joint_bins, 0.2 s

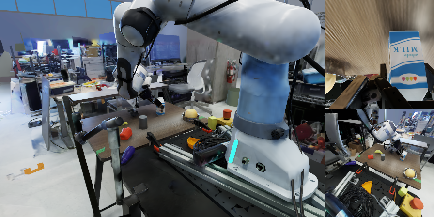R joints 42 67 -45 -91 -4 132 113, 649 -90 53, -6 -72 -69, 100 -9 0, 51. Camera -251 462 416, 79 -50 -34, -54 -84 0

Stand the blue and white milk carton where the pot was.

131 125 127 128 128 124 128 214
